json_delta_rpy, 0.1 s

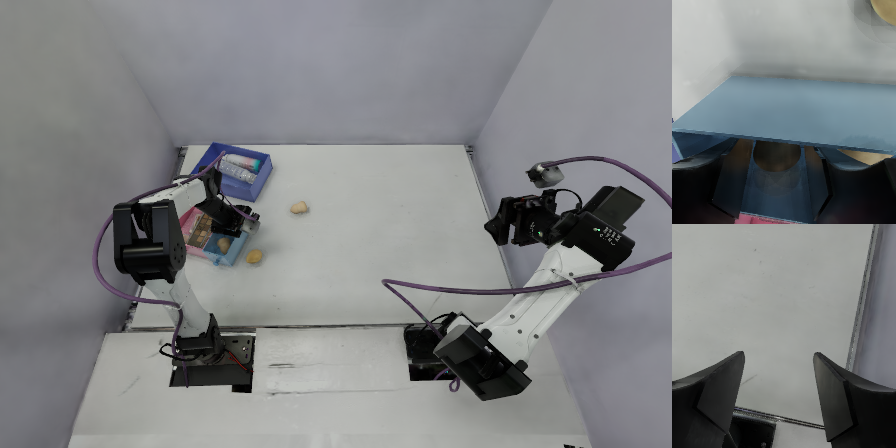R 209 -391 300, 80 16 -57, 19 -98 1, 61. L 366 299 32, 5 -33 -94, -94 31 -16, 43. Camera -125 2 855, 52 -3 -86, -3 -100 2

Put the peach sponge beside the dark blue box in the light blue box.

{"right": {"grip": 0.71}, "left": {"grip": 0.50}}
